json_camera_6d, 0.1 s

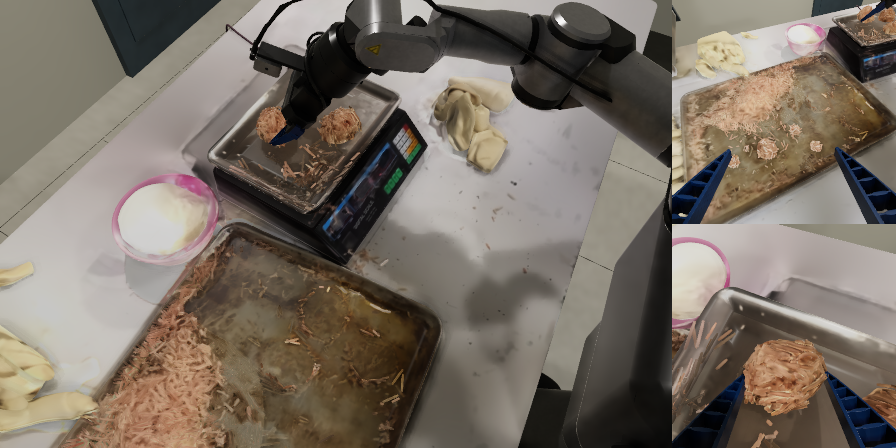R -101 -179 843, -59 35 73, 14 -84 52, 73. L -5 332 384, -52 -24 82, 78 -53 33, 101. Camera 770, 2 -52 -86
{"right": {"position": [-0.101, -0.179, 0.843], "rotation": [-0.795, -0.409, -0.449, 0.144, -0.844, 0.516], "gripper": 0.073}, "left": {"position": [-0.005, 0.332, 0.384], "rotation": [-0.356, -0.809, -0.467, 0.777, -0.534, 0.333], "gripper": 0.101}}

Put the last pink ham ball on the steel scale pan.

{"right": {"position": [-0.099, -0.173, 0.857], "rotation": [-0.798, -0.406, -0.446, 0.144, -0.846, 0.513], "gripper": 0.071}, "left": {"position": [-0.005, 0.332, 0.384], "rotation": [-0.356, -0.809, -0.467, 0.777, -0.534, 0.333], "gripper": 0.101}}
